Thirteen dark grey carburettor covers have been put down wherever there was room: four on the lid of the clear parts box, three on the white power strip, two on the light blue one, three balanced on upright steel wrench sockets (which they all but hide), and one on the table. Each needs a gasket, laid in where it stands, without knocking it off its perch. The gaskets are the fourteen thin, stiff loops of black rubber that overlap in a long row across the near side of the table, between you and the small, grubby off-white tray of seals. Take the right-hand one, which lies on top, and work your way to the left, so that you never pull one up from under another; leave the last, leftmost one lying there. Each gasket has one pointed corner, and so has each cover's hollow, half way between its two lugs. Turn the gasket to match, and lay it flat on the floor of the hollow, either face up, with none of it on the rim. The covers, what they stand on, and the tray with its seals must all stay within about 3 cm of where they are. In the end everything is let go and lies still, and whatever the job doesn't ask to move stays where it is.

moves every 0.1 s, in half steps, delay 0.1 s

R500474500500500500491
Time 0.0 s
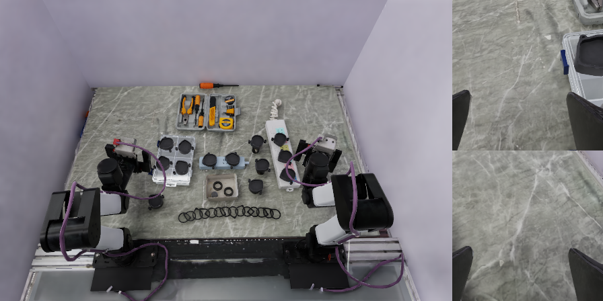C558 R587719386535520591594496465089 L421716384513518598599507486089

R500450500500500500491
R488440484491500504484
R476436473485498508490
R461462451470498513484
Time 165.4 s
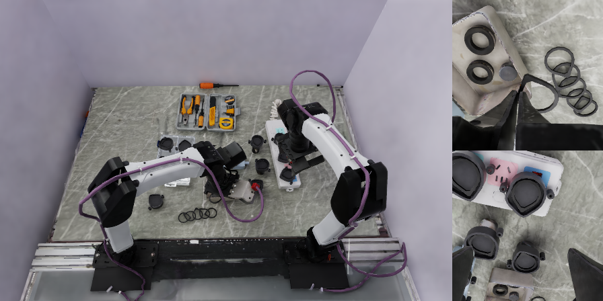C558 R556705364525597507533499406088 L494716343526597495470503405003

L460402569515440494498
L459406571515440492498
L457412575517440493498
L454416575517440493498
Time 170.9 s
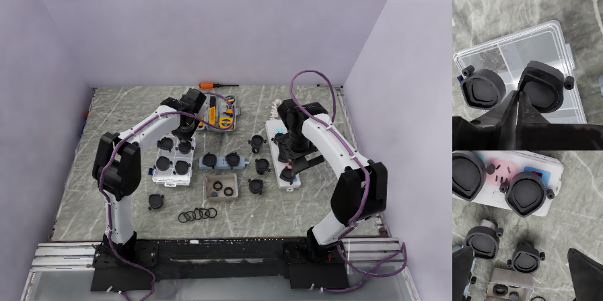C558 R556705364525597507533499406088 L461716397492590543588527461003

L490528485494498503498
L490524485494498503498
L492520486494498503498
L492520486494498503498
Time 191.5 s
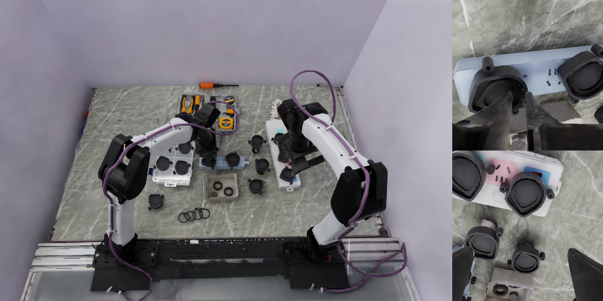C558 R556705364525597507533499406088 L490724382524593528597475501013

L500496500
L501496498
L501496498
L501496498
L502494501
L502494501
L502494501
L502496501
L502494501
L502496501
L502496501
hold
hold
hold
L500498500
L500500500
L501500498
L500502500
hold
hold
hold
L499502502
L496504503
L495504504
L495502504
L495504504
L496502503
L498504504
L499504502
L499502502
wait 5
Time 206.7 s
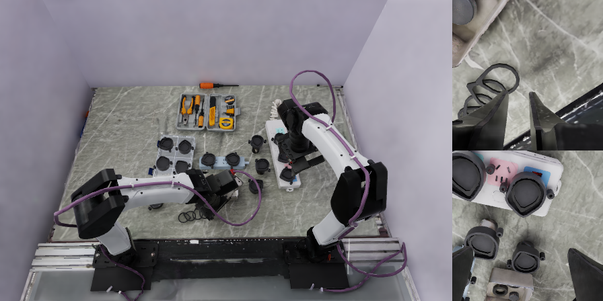C558 R556705364525597507533499406088 L488730329518597518570500429020

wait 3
L499510502
L497518501
L497524501
L497522501
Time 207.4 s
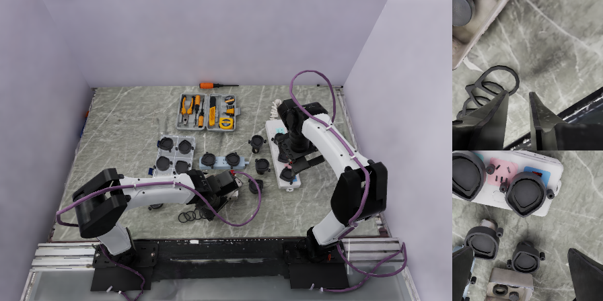C558 R556705364525597507533499406088 L488732328517597517570500429020

L503518504
L504518505
L503514504
L501508503
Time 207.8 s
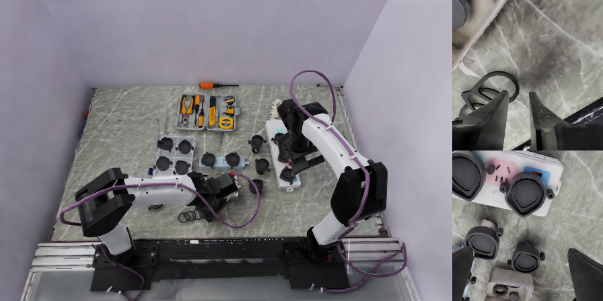C558 R556705364525597507533499406088 L488735328517597517570500429020

L503502504
L503500504
L501502503
L501506503
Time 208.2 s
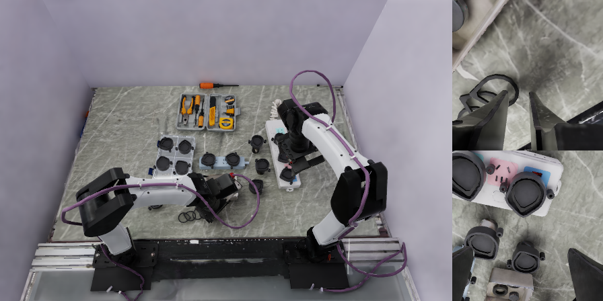C558 R556705364525597507533499406088 L488735328517597517570500429020

L499508502
L499508502
L500506500
L500504500
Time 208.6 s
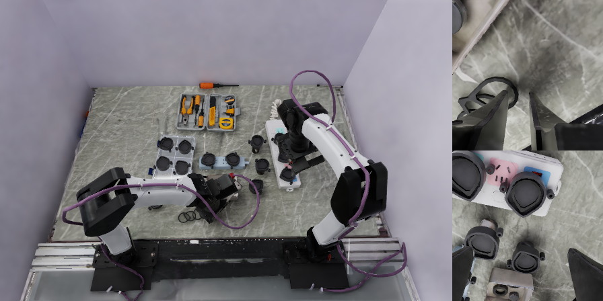C558 R556705364525597507533499406088 L488736328518597518570500429020

hold
hold
hold
L498502499499502502481
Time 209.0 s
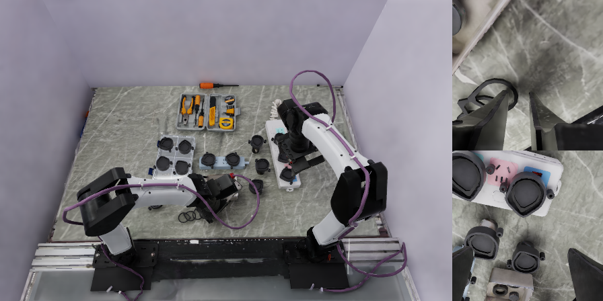C558 R556705364525597507533499406088 L488736329518597518570500429020

L498502499499502502481
L498500499499502502489
hold
hold
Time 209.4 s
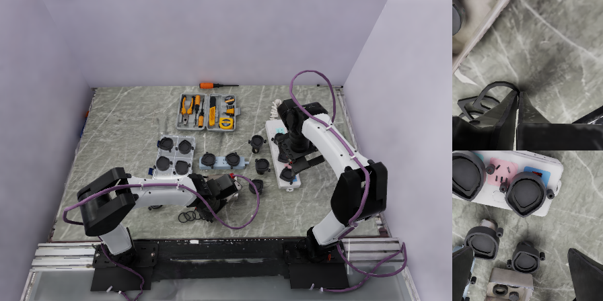C558 R556705364525597507533499406088 L488736328518597518570500429004

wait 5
L500486500
L500472500
L498442504497508496498
L496414507495514493498
L493382526495524484498
L487360545495528477498
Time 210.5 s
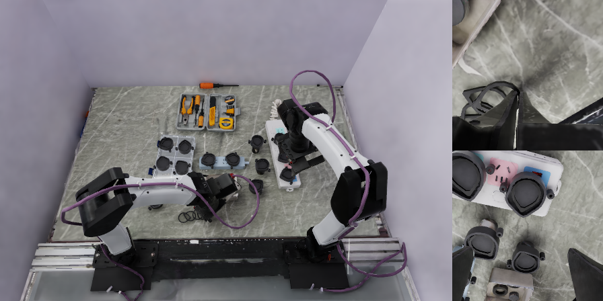C558 R556705364525597507533499406088 L487731329517597515567499426004

L469368565492532477498
L455386574488538480498
L448420570486540483498
L450440562486542483498
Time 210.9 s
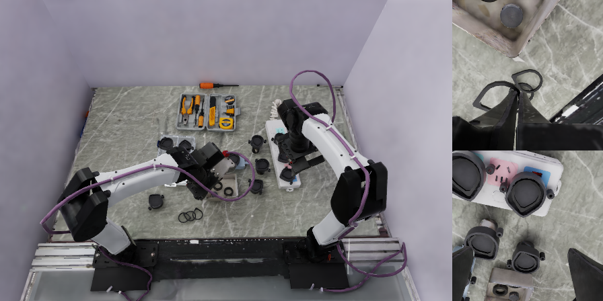C558 R556705364525597507533499406088 L481715343528595511560491421004

L461458547488540484498
L467472548486540483498
L470478552486538483498
L473480554488534484498
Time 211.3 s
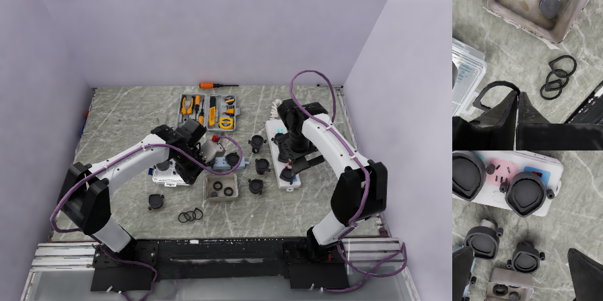C558 R556705364525597507533499406088 L473713353533594502549485414004

L484478537492528485498
L492482523492524485498
L494484515492522485498
L496486520492518485498
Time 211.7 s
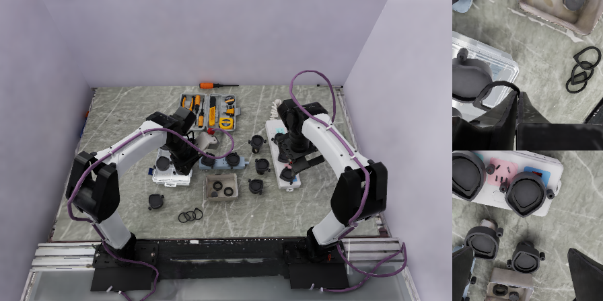C558 R556705364525597507533499406088 L469713360536593496540481410004

L495490522494516485498
L498486517494514485498
L502484513496512486498
L502482513496510486498
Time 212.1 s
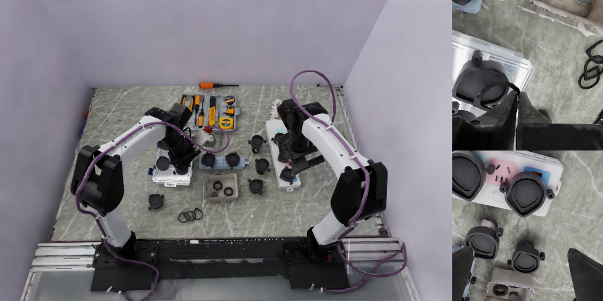C558 R556705364525597507533499406088 L467715363537593492534478409004

L502482513495508488498
L502482513493508487498
L504482509495506488498
L505480503495506488498
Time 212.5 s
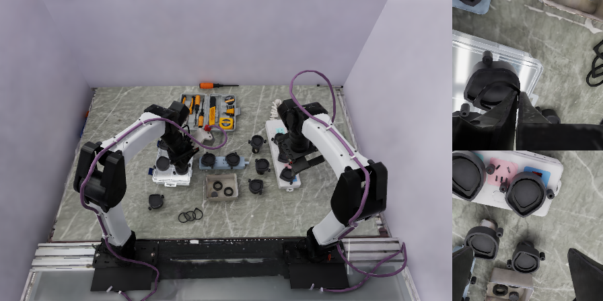C558 R556705364525597507533499406088 L466716366538592490532477408004

L508478498497504489498
L511476497497502489498
L510476499497500489498
L510476499497500489498
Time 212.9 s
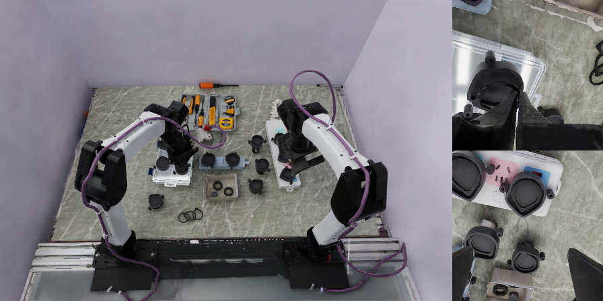C558 R556705364525597507533499406088 L466716366538592489530477408003

L508478498496500491498
L505484498497500494498
L502492496
hold
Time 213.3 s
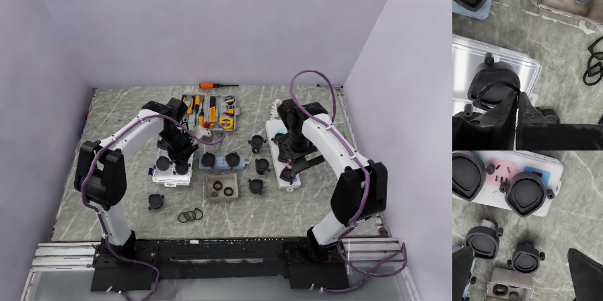C558 R556705364525597507533499406088 L467713366542590488529474408003

hold
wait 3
L495502502502498501498
L490502501504496502498
L490512501504496502498
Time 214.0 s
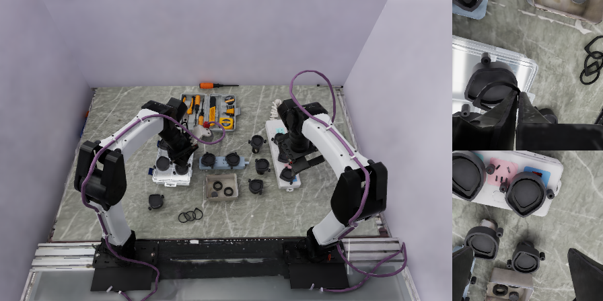C558 R556705364525597507533499406088 L467713366543590488529474408003

L491522500
L493526496
L495528497
L496524500
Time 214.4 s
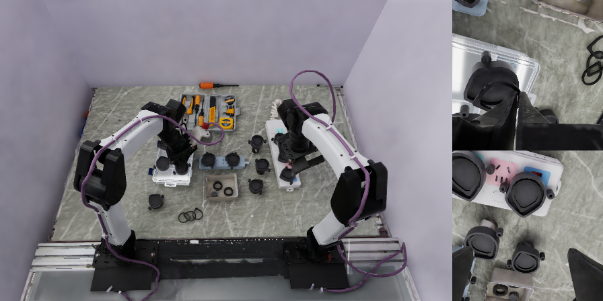C558 R556705364525597507533499406088 L466715365542590488530473408003

L497524501
L496526500
L496522500
L496518500
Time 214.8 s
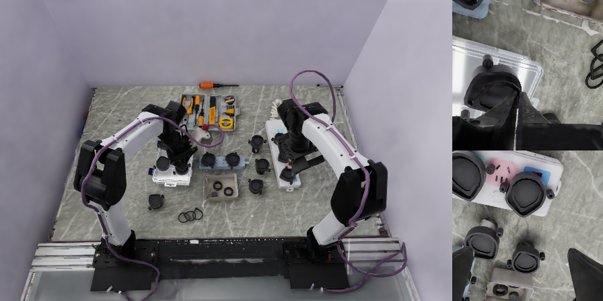C558 R556705364525597507533499406088 L466717366543590488530474408003

L495516497
L495516497
L493512496
L496504500
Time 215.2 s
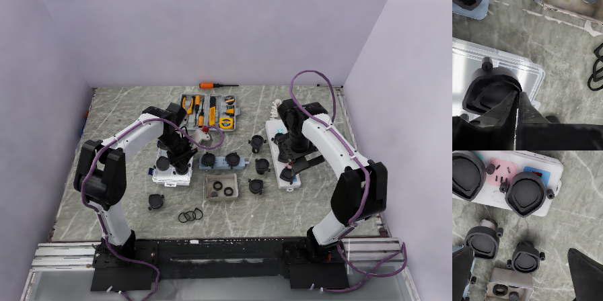C558 R556705364525597507533499406088 L466719365543590488530474408003

L497502505
L496500507
L497500505
L497500505
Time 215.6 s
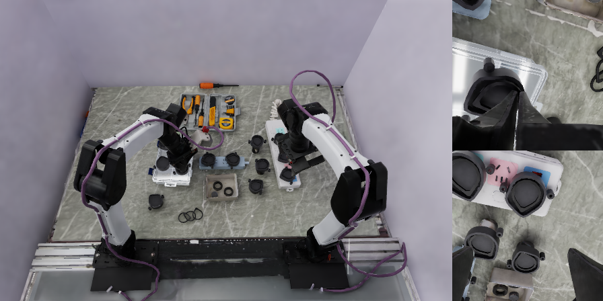C558 R556705364525597507533499406088 L466720366542590489530475408003

L498498504
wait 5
L499498502499500502514
L501498503500500500510
L501498503500500500508
L503498504
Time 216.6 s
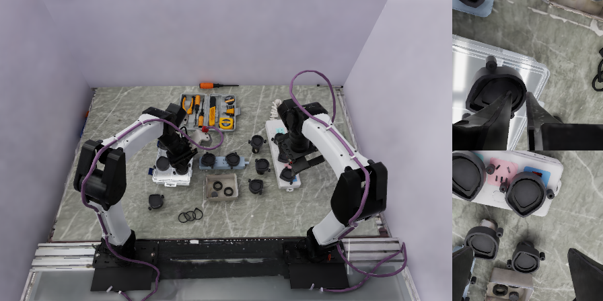C558 R556705364525597507533499406088 L465720366542590490531475408013

L503498504
hold
hold
hold
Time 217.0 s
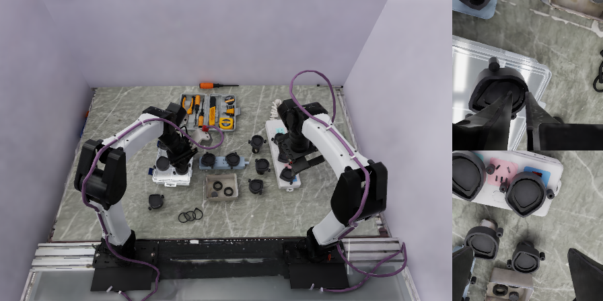C558 R556705364525597507533499406088 L466719367542590490530476408013

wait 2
L499478497
L499456497
L511444476503492504500
L519442449505484507500
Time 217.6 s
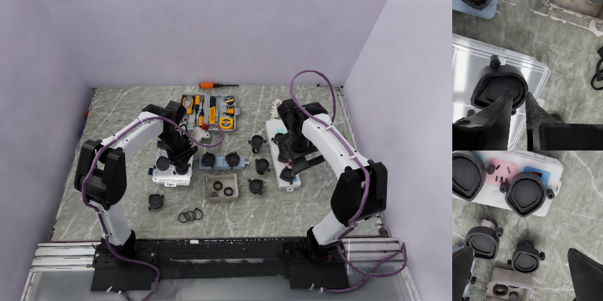C558 R556705364525597507533499406088 L466716368542590491531476408013

L528466420508478511500
L534484400511476513500
L532506404509474512500
L530528423511470513505
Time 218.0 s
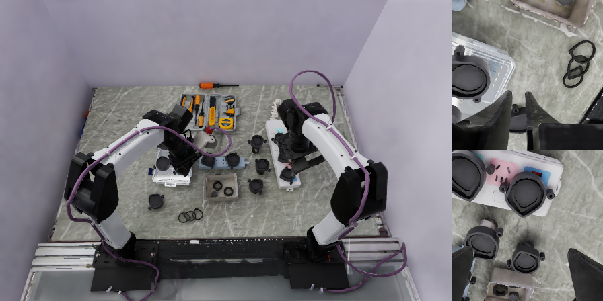C558 R556705364525597507533499406088 L470711354537593496540480410013

L533540436514466512505
L532544442515466510500
L534544441518466510500
L533542447519466508500
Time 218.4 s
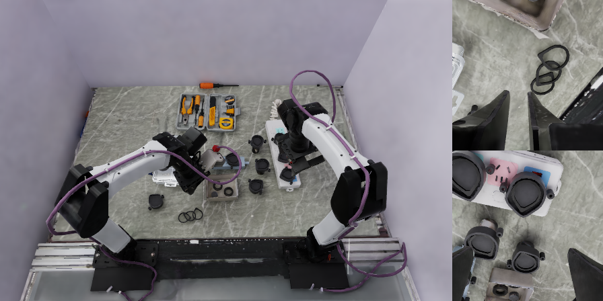C558 R556705364525597507533499406088 L475718342528596501551486415017

L532542454519468508500
L523532469516474504500
L519528478515476501500
L516526484513478500500
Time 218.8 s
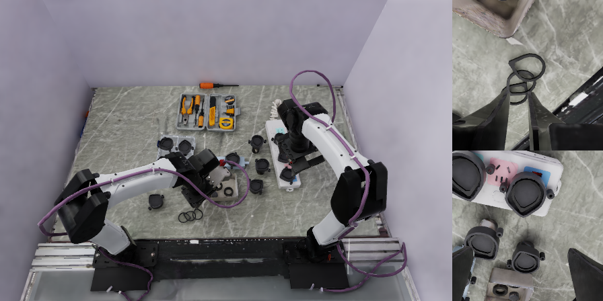C558 R556705364525597507533499406088 L479723334523597508560492420017

L513528480512480502500
L511526479511484501500
L511524481508488502500
L506524485508490502500
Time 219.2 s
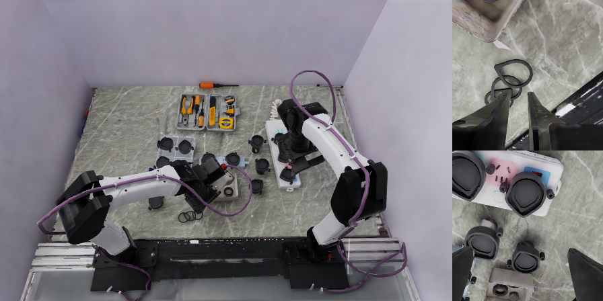C558 R556705364525597507533499406088 L481726331520597512566496425017

L505524487507490504500
L503528486507492504500
L499530486506492506500
L498528487504494505500
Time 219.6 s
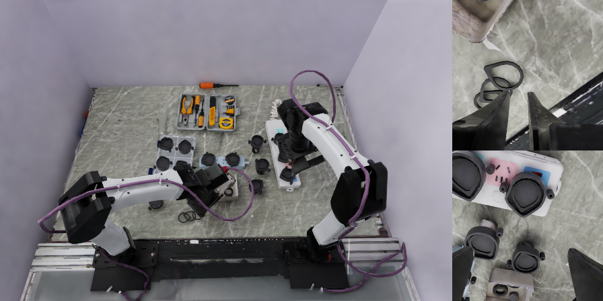C558 R556705364525597507533499406088 L482727329519597515569498427017

L496522491505496503500
L496518495
L495516497
L495516497
